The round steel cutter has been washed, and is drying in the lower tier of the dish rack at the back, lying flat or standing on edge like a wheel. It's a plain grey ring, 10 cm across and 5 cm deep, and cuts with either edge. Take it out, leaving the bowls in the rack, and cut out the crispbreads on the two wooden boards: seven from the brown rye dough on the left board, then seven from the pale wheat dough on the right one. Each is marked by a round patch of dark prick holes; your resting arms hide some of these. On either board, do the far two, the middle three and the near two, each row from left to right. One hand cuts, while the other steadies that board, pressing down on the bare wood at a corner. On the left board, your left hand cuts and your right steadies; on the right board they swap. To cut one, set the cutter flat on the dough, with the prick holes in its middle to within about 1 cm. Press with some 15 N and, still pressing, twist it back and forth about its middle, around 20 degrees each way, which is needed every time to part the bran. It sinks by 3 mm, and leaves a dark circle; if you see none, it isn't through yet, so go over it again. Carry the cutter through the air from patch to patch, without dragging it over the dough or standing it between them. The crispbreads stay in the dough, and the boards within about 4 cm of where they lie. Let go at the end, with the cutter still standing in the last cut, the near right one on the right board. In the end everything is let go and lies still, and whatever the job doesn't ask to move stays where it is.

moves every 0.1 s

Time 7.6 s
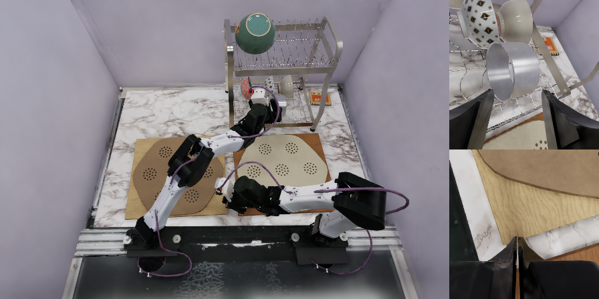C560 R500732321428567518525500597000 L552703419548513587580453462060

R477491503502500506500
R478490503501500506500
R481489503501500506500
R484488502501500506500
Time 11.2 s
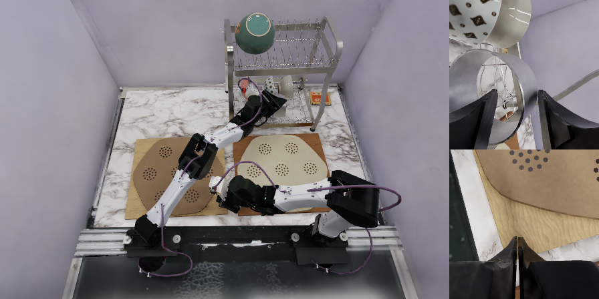C560 R494730322425563518524500597000 L562709431564510576535408483051

L490482515487492472500
L490486514491493479500
L490488513494494485500
L490488512498495491500
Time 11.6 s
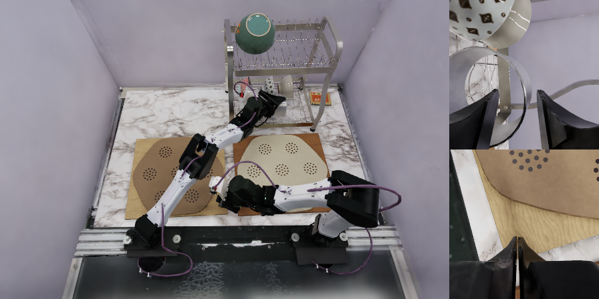C560 R494730322425563518524500597000 L561709432562508578519402495048

L490487511500496494500
L491487511501496495500
L491488511501496496500
L491489510502496497500
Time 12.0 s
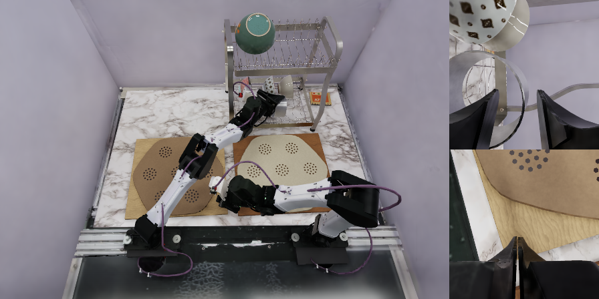C560 R494730322425563518524500597000 L560708434561507579516401496048

L494490507502497498500
L498492503
L502494500
L503496498
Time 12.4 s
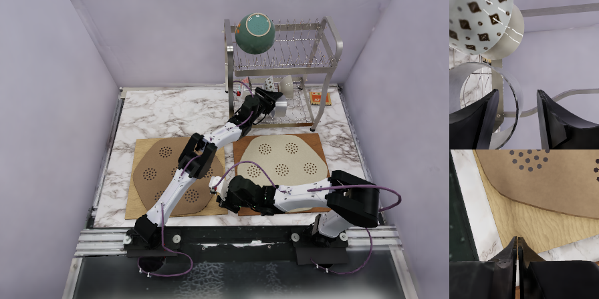C560 R494730322425563518524500597000 L558705436559505581515401495048

L503499498
L503502497
L502503497
L502503497
L502503497
L502503497
L502503498
L501503498
L501503499
L500503499
L500503499
L500503499
L500503499
L500502499
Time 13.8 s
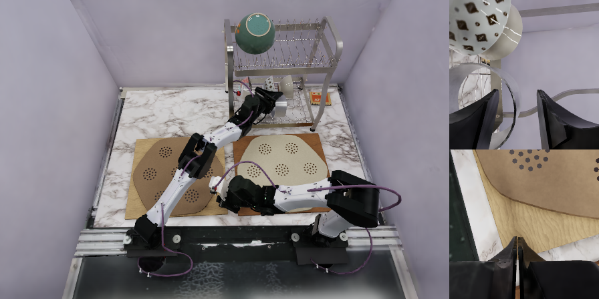C560 R494730322425563518524500597000 L558705436559504581515401495048

hold
hold
hold
hold
hold
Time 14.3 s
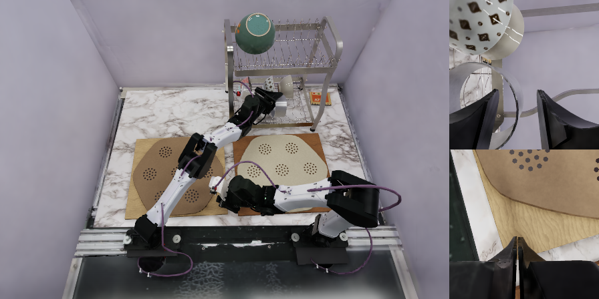C560 R494730322425563518524500597000 L558706436559505581515401495048

L499503500500500500488
L498506500500500500488
L498506500500500500460
L499502500501500499463
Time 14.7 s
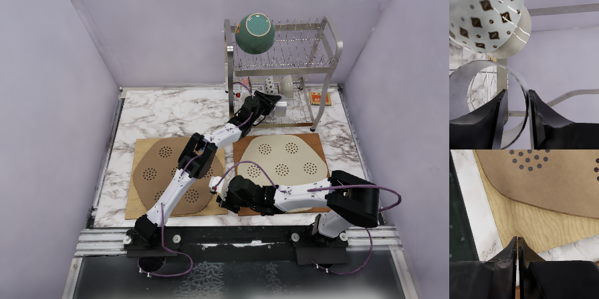C560 R494730322425563518524500597000 L558707436559505581514401495017

L500496500502500499473
L500507500498500502494
L500506500499500502494
L500506500499500502494
L500497500
L500489500
L508477487501500506494
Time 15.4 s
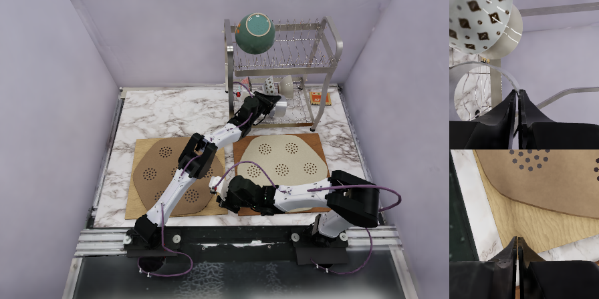C560 R494730322425563518524500597000 L558706436559503581513401494006

L517465475503500511494
L520459464505499515494
L522453456507498516494
L517450460509498513494
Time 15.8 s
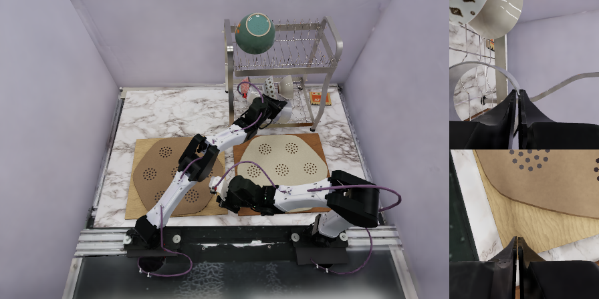C560 R494730322425563518524500597000 L564703426558512580528404493006

L508449463511496513494
L504458460511496516495
L500465464511494515495
L498467461511494517495
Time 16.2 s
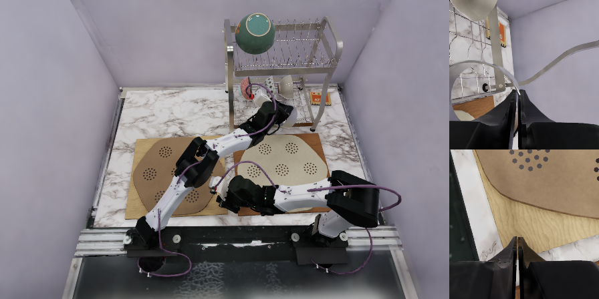C560 R494730322425563518524500597000 L568698413556515582544411487006

L496466460512493517495
L491464469511492514495
L476460478509490512495
L462460487506488510495
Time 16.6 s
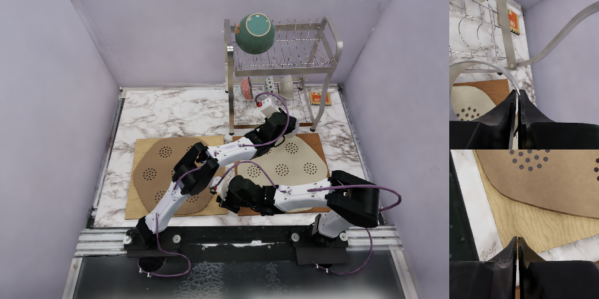C560 R494730322425563518524500597000 L567699400551522583560422484006

L452466492503487510495
L446470500501486508495
L446474503500487506495
L444481505498487506495
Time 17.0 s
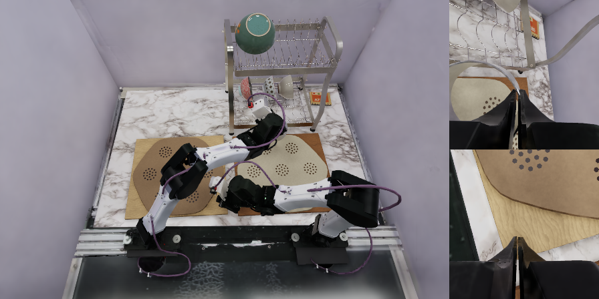C560 R494730322425563518524500597000 L555697397540529587570430491006

L451483508499488504495
L450483509498487504495
L450483507498487504495
L445485505497487504495
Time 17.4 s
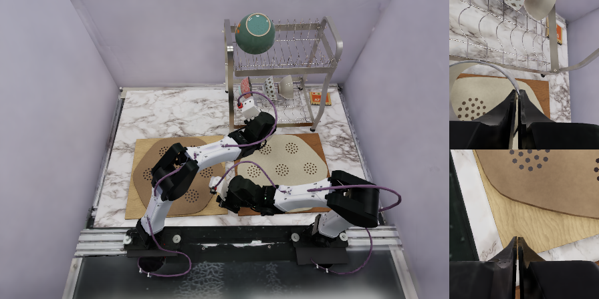C560 R494730322425563518524500597000 L542700397530537588577437501006

L452482506498488502495
L451482507498487502495
L450484507498487502495
L445489504497486504495
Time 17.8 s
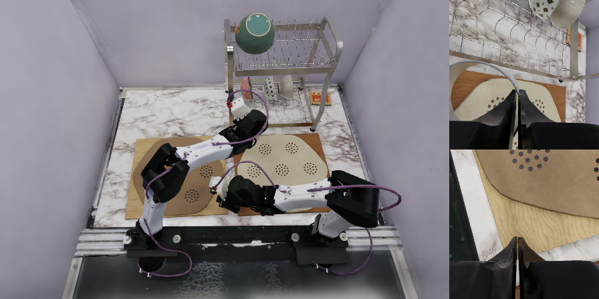C560 R494730322425563518524500597000 L530701398520544588581443510006

L452488504498488503495
L451487505498487503495
L451487505498487503495
L445490503497486505495
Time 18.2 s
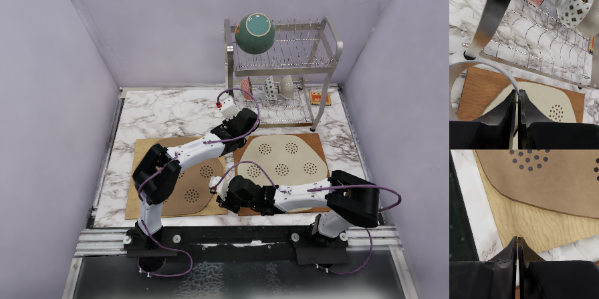C560 R494730322425563518524500597000 L518703398510550586584450519006

L451489504498487504495
L450489504498487504495
L449491503498487505495
L444494502497486506495
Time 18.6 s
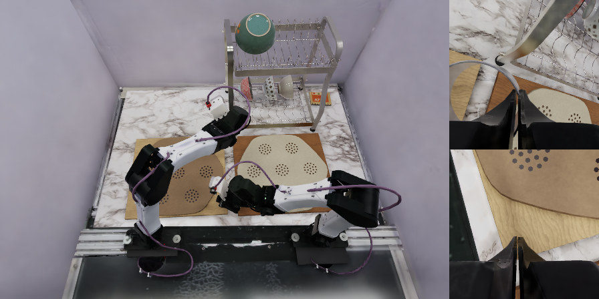C560 R494730322425563518524500597000 L505705398500555583586457528006

L450492502498487505495
L450491502498487505495
L449492501498487506495
L444494501497486507495
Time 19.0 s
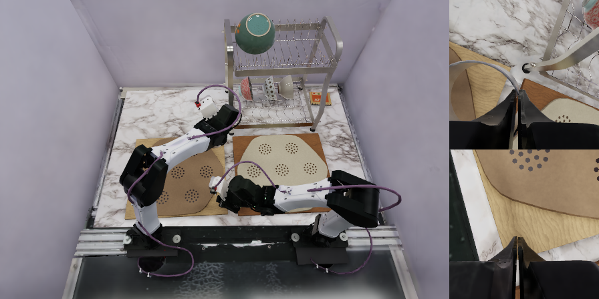C560 R494730322425563518524500597000 L493707398490560579586465538006

L450493501499487506495
L449493501498487507495
L449494500498487508495
L444494500497487509495
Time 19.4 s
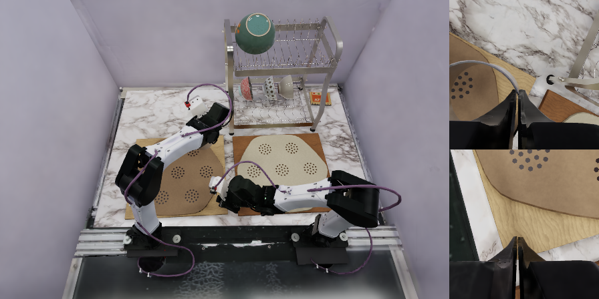C560 R494730322425563518524500597000 L481710398479563574584473547006

L450492500499488508495
L448493498498488509495
L448493498498489510495
L443494498497488511495
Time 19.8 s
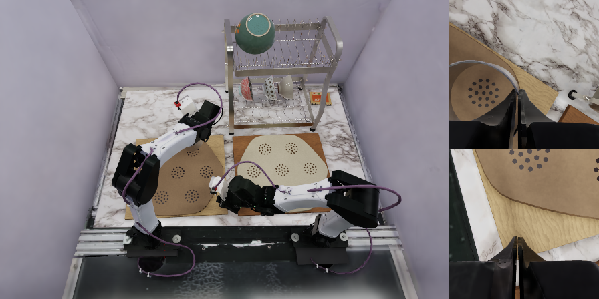C560 R494730322425563518524500597000 L469712398469566569581481555006

L449494498498489510495
L448494497497489510495
L448494497497489511495
L446495497496489511495
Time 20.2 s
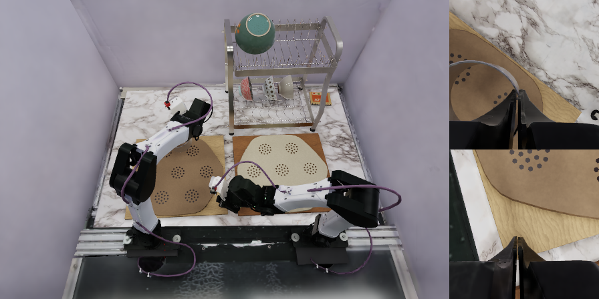C560 R494730322425563518524500597000 L457714398459567562577489563006

L449495497497490511495
L459501496497492510495
L469506496498494509495
L475509497499494508495
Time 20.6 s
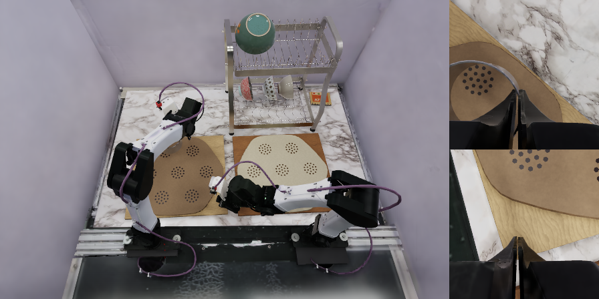C560 R494730322425563518524500597000 L448716397452567557574496567006

L478508500500495507495
L480506503502495506495
L481506505502495505495
L482507505502495505495
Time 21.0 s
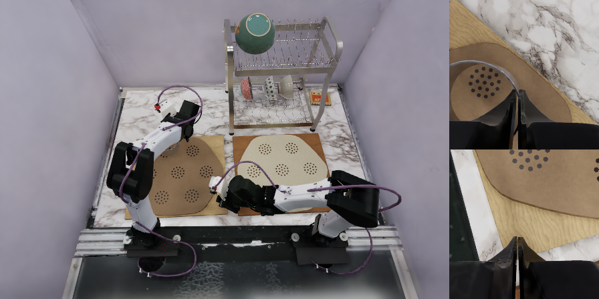C560 R494730322425563518524500597000 L445718396450567555574499568006

L483506505502495505495
L483506504501495505495
L484505504501495505495
L485502504502495505495
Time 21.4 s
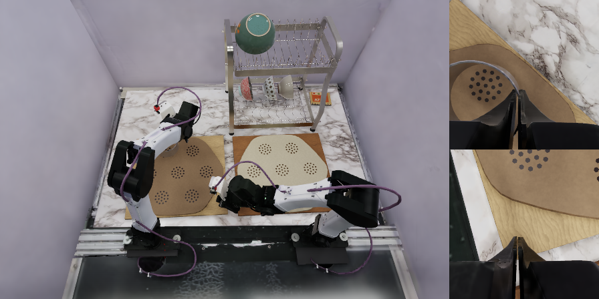C560 R494730322425563518524500597000 L443721396449567554573500568006

L486500504502495505495
L487499503502496505495
L488498503502496505495
L488498503502496505495
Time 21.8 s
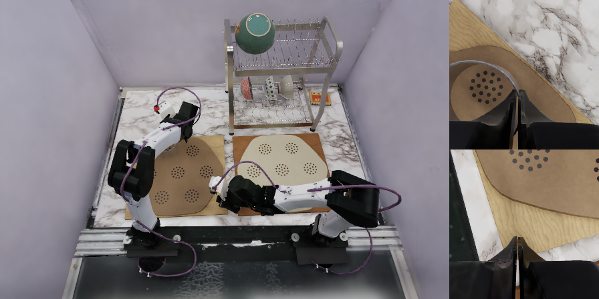C560 R494730322425563518524500597000 L443721396448566554572500569006

L489499503502496504495
L492499502501497503495
L496499501
hold
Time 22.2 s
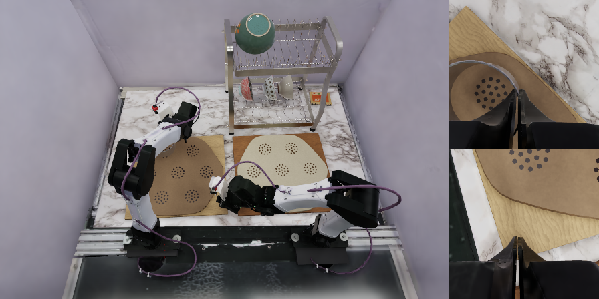C560 R494730322425563518524500597000 L440721397444564553570502571006

L501498501
L502499501
L502499501
L502499501
L502499501
L502499501
L502499501
L502499501
L502499501
L502499501
L502499500
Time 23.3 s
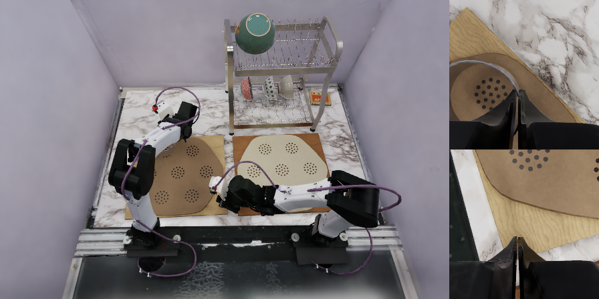C560 R494730322425563518524500597000 L440721397444563553570502571006

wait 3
L498515497499502495495
L496530494498503490495
L496533494498502490495
L496529495498502493495
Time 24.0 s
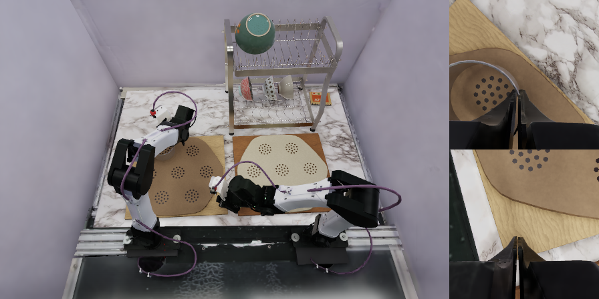C560 R494730322425563518524500597000 L438727395447568551570501572006

L501515502501502495495
L504511504502503497495
L502511501500502498495
L501511498
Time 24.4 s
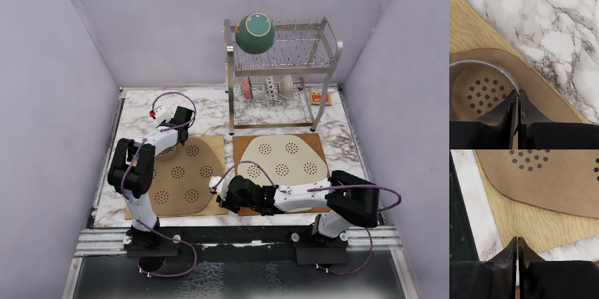C560 R494730322425563518524500597000 L439728396449568553570497571006

L500510498499502499515
L500508498499502499515
L500507498499502499514
L500508496
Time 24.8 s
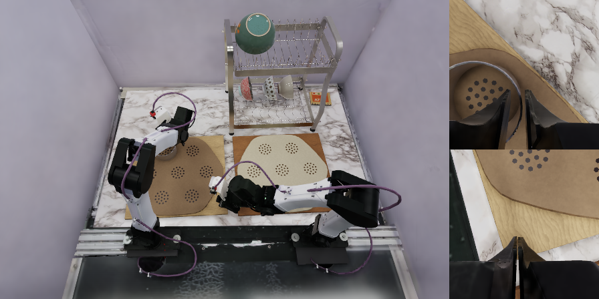C560 R494730322425563518524500597000 L439729396449568553571497571019

L500507496
L500505497
hold
L501501493494500497522
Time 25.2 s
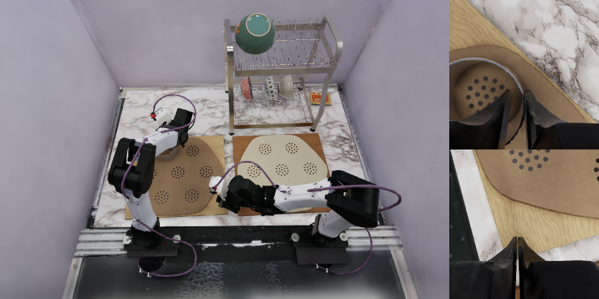C560 R494730322425563518524500597000 L439731395451569553572498570022

L503503484486501495522
L506502486482502491515
L510498493480502488500
L511496496480502485500
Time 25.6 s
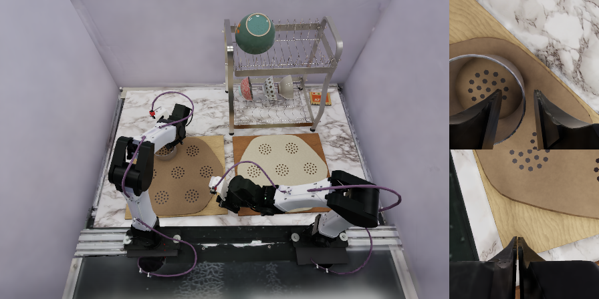C560 R494730322425563518524500597000 L440730395458579545573500569041

L510496491479503484500
L508497484477503483495
L508495481477504483495
L509495483477504483494
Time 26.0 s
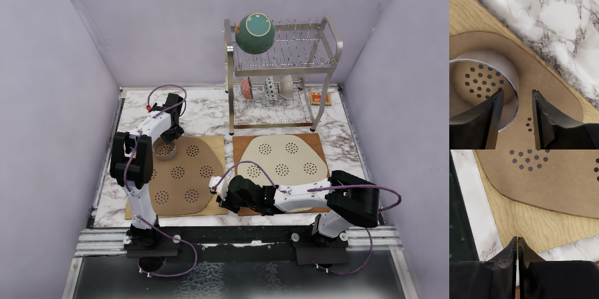C560 R494730322425563518524500597000 L442729395471590532574499568036

L509495482477504483500
L507499487481503487500
L505502491486502491500
L503504493491501494500
